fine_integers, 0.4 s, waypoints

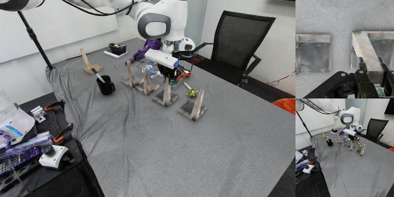R 672 -275 172, -2 5 -100, -19 98 5, 20. Camera 263 -713 611, 40 62 -68, 81 -59 -6
67199,-27477,17165,2981,-31077,-739,1985

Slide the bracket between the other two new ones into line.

68442,-28893,16644,3742,-31094,-640,43
